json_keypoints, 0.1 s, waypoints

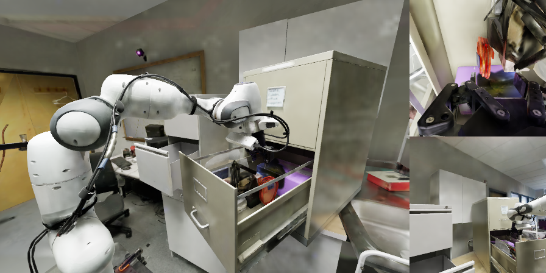R 546 -360 363, 30 -13 -95, 47 88 3, 65. Camera -86 -492 638, 81 53 -24, 54 -84 -5
{"arm": {"points": [510.2, -344.6, 476.3, 526.1, -397.3, 361.5, 566.3, -322.2, 364.3]}}

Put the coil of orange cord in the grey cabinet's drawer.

{"arm": {"points": [526.4, -362.2, 466.5, 545.8, -417.6, 353.6, 586.8, -343.3, 356.0]}}
